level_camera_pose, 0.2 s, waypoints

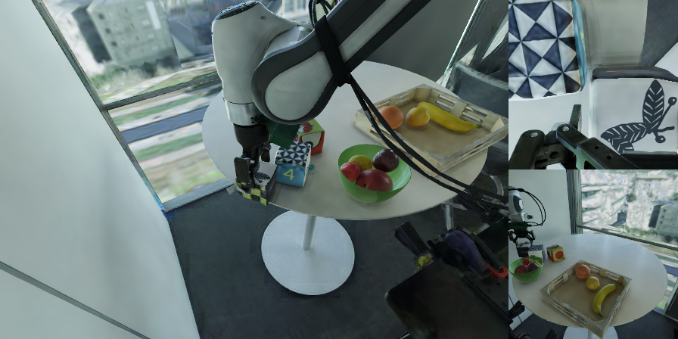R -28 429 408, 2 100 -1, -40 0 -92, 88. Camera 496, -6 71 70, 100 9 0
R493607352502600499460500408088

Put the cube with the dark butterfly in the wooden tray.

R492608351500600499460499408048
